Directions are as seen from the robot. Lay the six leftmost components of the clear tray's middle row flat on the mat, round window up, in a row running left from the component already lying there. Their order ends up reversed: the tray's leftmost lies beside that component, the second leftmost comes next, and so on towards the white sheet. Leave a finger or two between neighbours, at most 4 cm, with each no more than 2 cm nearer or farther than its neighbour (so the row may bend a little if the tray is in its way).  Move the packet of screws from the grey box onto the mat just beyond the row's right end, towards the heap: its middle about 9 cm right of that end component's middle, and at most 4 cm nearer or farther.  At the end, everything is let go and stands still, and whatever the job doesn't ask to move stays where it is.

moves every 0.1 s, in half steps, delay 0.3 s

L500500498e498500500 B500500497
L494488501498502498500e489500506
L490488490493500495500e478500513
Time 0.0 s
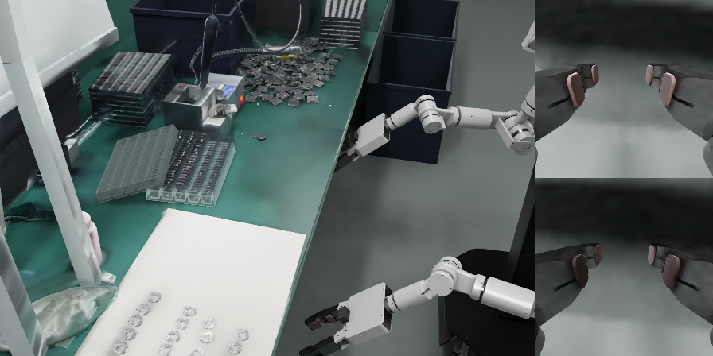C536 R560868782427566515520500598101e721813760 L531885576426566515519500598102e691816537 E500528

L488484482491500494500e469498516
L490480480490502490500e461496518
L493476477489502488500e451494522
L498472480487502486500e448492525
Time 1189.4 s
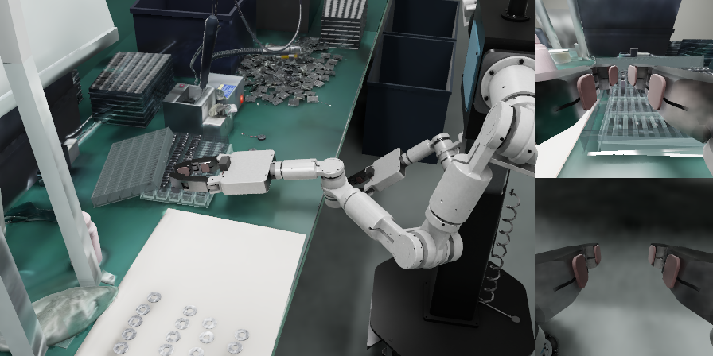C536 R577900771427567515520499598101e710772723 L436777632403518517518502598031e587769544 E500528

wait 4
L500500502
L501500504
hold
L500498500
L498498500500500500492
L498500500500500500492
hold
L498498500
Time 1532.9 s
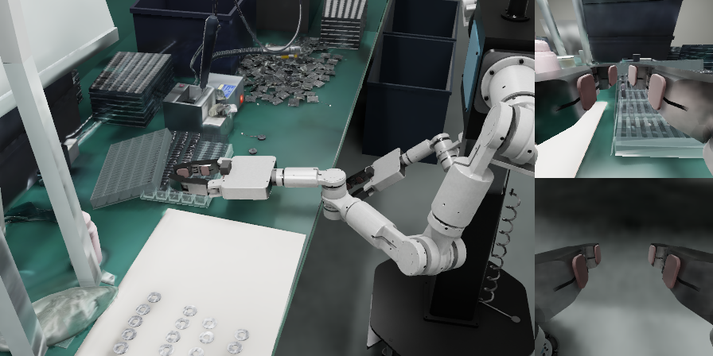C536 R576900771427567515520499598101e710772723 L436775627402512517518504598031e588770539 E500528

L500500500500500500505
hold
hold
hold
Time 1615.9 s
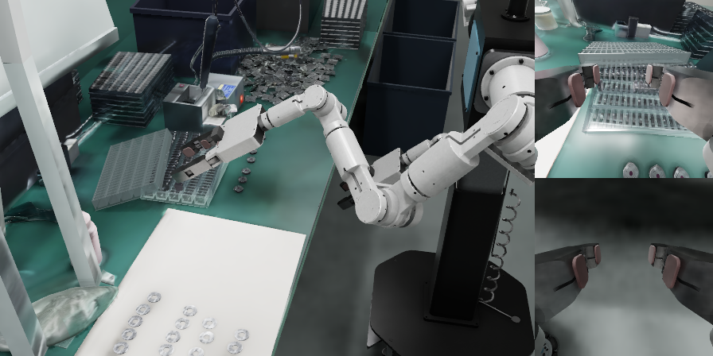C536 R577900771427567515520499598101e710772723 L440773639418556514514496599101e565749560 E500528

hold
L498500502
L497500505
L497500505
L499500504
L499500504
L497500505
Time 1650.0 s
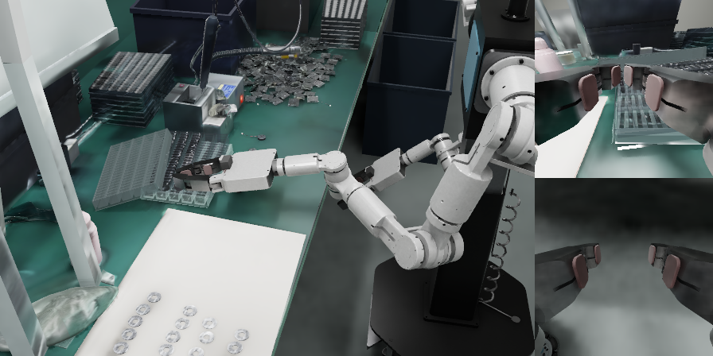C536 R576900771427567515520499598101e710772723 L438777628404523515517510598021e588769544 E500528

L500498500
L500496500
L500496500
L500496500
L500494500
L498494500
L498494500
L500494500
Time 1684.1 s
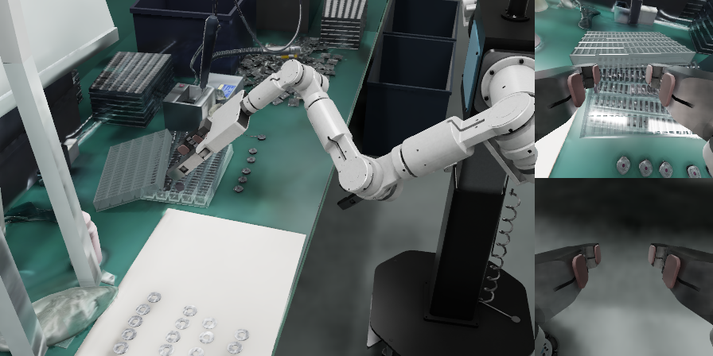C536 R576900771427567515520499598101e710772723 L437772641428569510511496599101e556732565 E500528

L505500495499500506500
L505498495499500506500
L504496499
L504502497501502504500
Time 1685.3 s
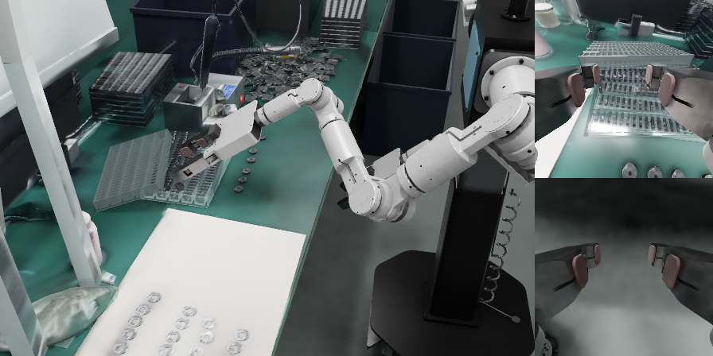C536 R577900771427567515520499598101e710772723 L440772639419557511511496599101e562744560 E500528

hold
hold
hold
hold
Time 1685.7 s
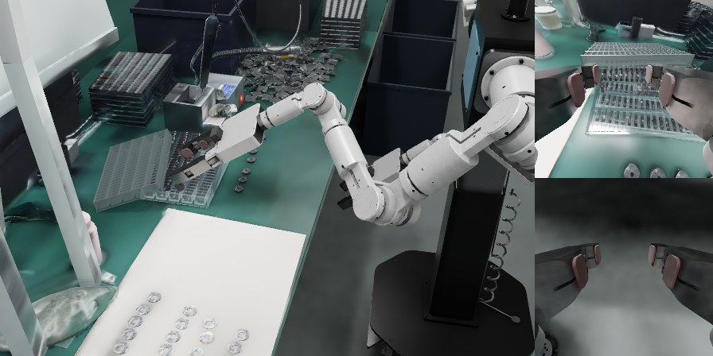C536 R576900771427567515520499598101e710772723 L440772638418556511511496599101e564747559 E500528

L498498490498502500480
L496496480496502501480
L493494475496502501500
L497496484
L497498486498502500481e509512496
L497500484496502501480e509512496
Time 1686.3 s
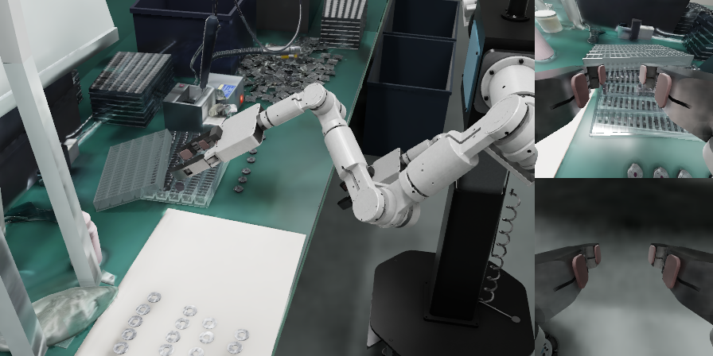C536 R577900771427567515520499598101e710772723 L439771635418556512513498599079e564747558 E500528

L499502484
L497498484496502501500
L497500486
L498500492
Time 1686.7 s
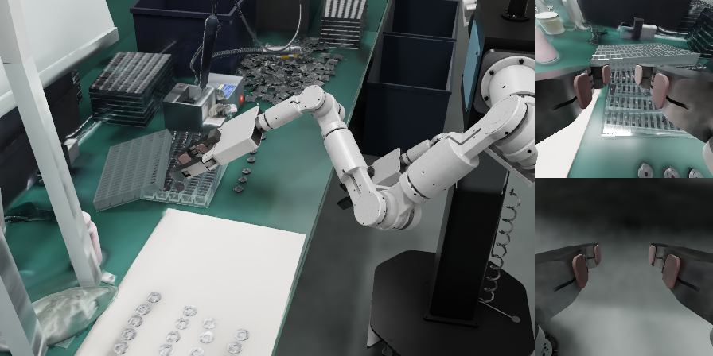C536 R577900771427567515520499598101e710772723 L439771633418556512514499599055e564748556 E500528

L498500492498502500483
L500502490498502500482
L498502490498502500500e508510498
L498502492e508510500
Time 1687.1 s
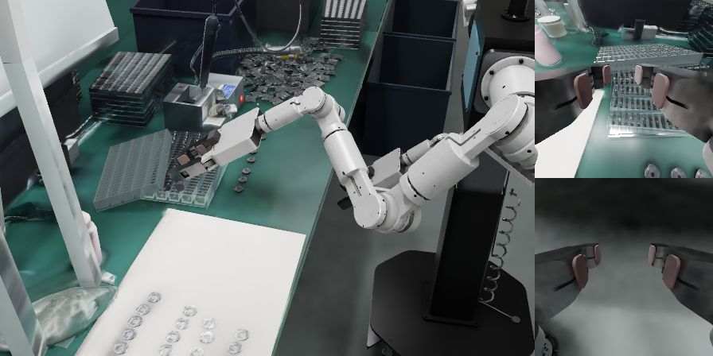C536 R577900771427567515520499598101e710772723 L438771631418556512515502599042e564748554 E500528

L500504492498500500500
L500502492
L498500492498502500500
L499502494
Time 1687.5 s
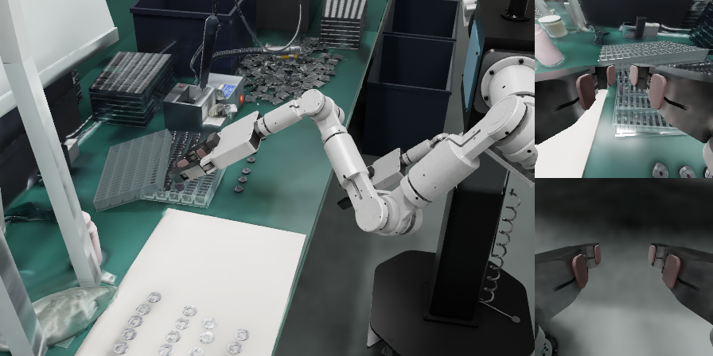C536 R577900771427567515520499598101e710772723 L438771628418556512516503599039e565749553 E500528

L499500494
L499500494498502500500
L499500494
L499502496498500500496
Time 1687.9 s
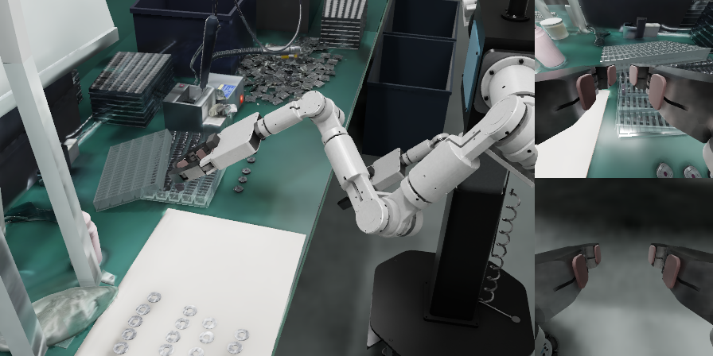C536 R577900771427567515520499598101e710772723 L438771627418556512517504599036e565750552 E500528

L500504498
L499506496500500500507
L499506496500500500508
L501504496
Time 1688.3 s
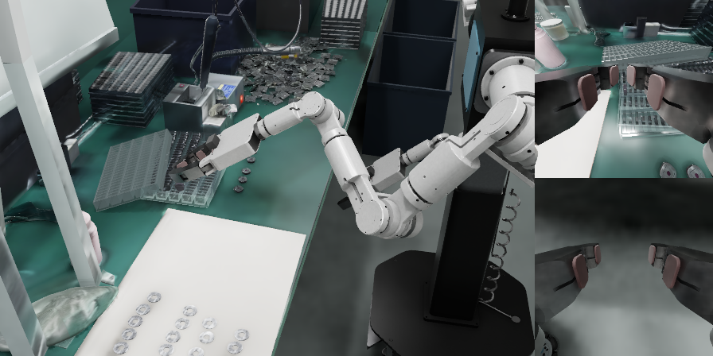C536 R577900771427567515520499598101e710772723 L438772627418556512518505598031e565750551 E500528

L502504498
hold
hold
hold
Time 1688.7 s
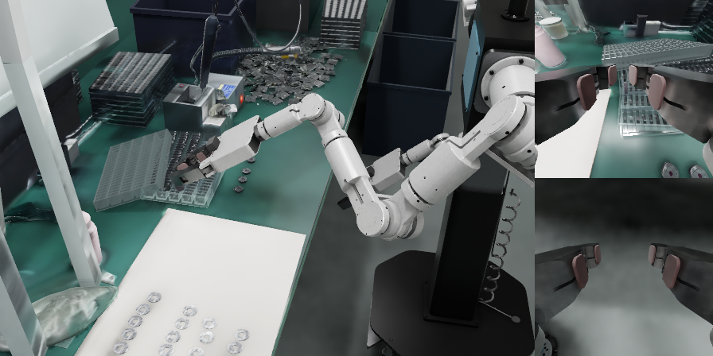C536 R577900771427567515520499598101e710772723 L438773626418556512518505598033e565750550 E500528

L500500500500500500505
L500500498
hold
hold
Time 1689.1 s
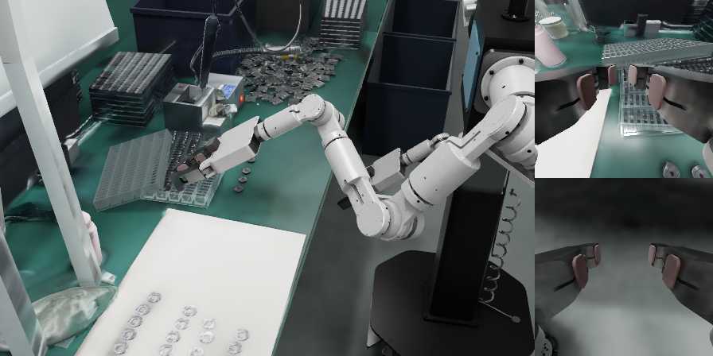C536 R577900771427567515520499598101e710772723 L438773626418556512518505598035e566750550 E500528

hold
L500500500500500500505
L500500502500500500505
L498498500
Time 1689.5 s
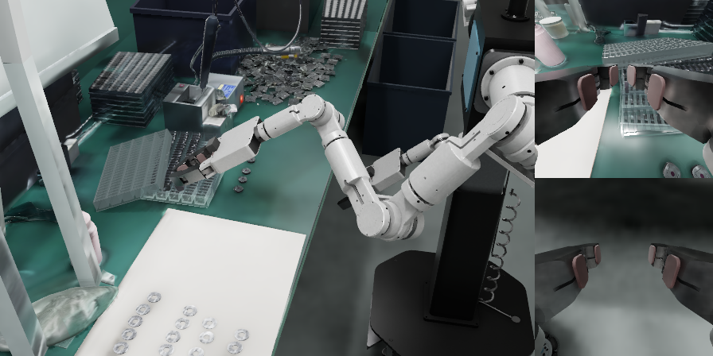C536 R577900771427567515520499598101e710772723 L438773626418556512518505598030e566751550 E500528

hold
hold
hold
L500500500500500500505
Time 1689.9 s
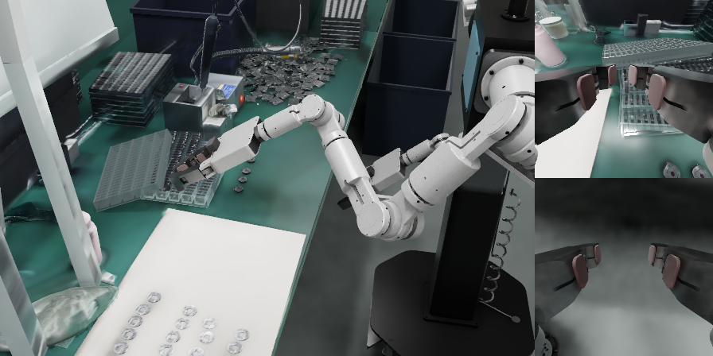C536 R577900771427567515520499598101e710772723 L438773626418556512518505598031e566751550 E500528

L500500500500500500505
hold
hold
hold
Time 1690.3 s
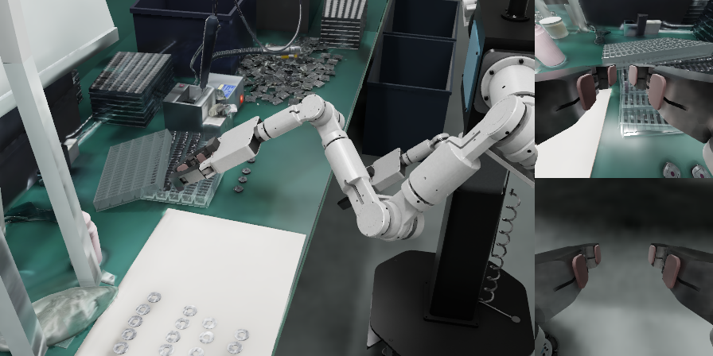C536 R577900771427567515520499598101e710772723 L438773626418556512518505598035e566751550 E500528

hold
L500500500500500500505
L500500500500500500505
hold
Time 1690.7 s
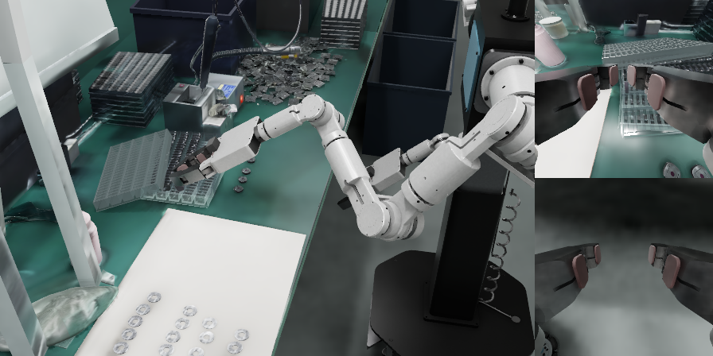C536 R577900771427567515520499598101e710772723 L438773626418556512518505598030e566751550 E500528

hold
L502500502
L503500504
L501500506
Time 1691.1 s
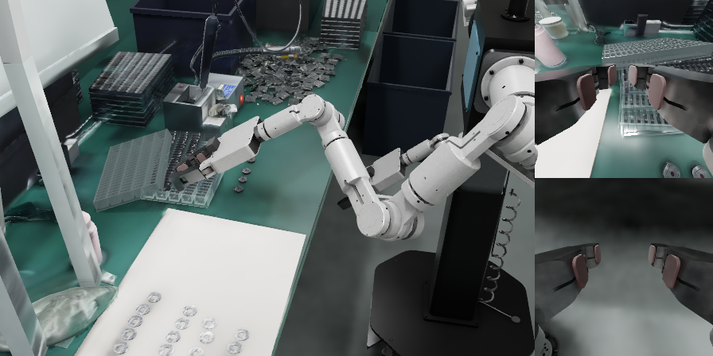C536 R577900771427567515520499598101e710772723 L438773626418556512518505598034e566751550 E500528

L503500505
L503500505
L503502504
L503502504
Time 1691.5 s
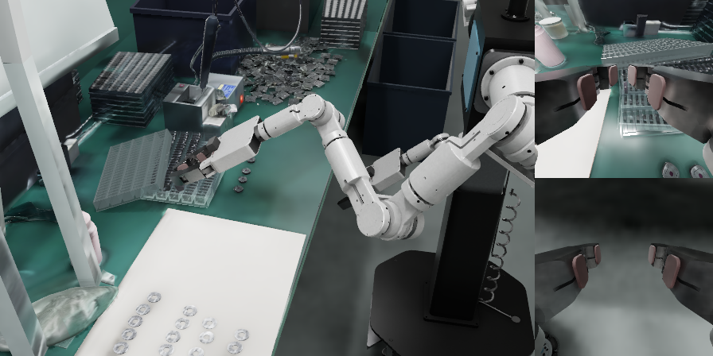C536 R577900771427567515520499598101e710772723 L438773627418556512518505598033e566751550 E500528

L500502502
L500504500
hold
L500504500e507506507
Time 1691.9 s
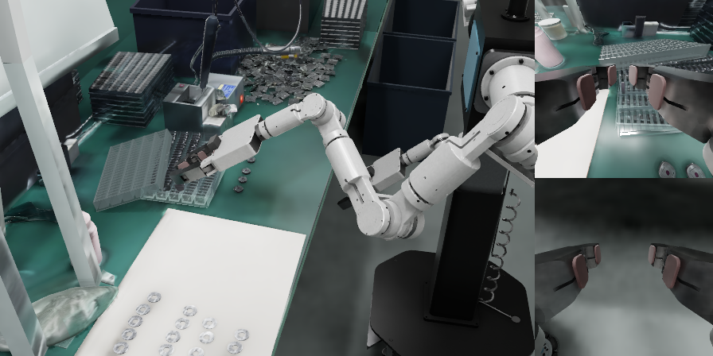C536 R577900771427567515520499598101e710772723 L439773628418555512518505598032e566751551 E500528

Le507508507
L502504502
hold
hold
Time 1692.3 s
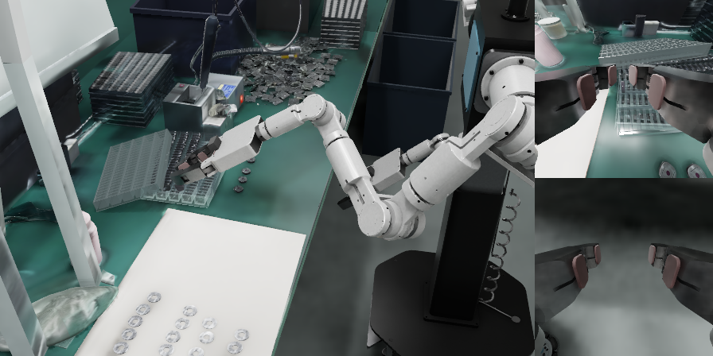C536 R577900771427567515520499598101e710772723 L439774628418556512518505598036e566751551 E500528

hold
hold
hold
hold
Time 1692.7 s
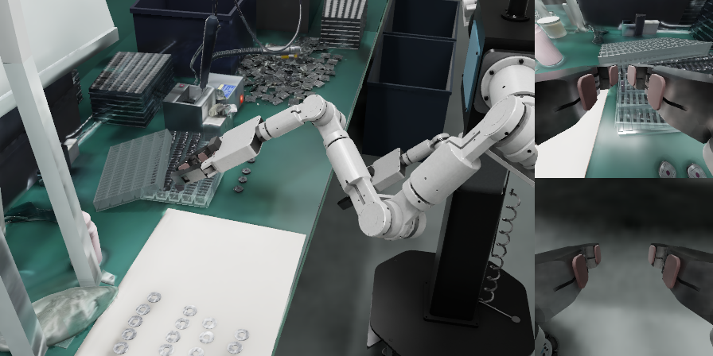C536 R577900771427567515520499598101e710772723 L439774628418556512518505598030e567752552 E500528

hold
hold
hold
L500500500500500500505
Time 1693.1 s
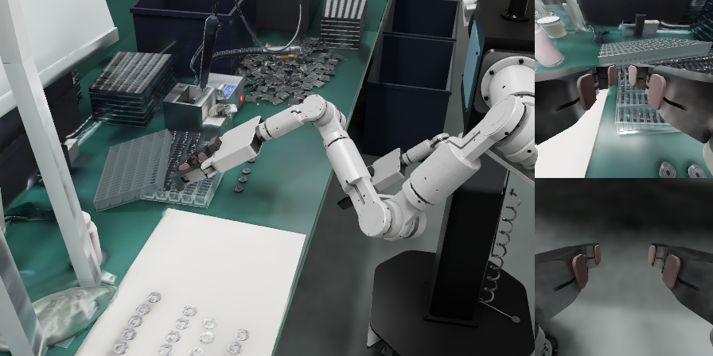C536 R577900771427567515520499598101e710772723 L439774628418556512518505598030e567752552 E500528

hold
hold
hold
hold
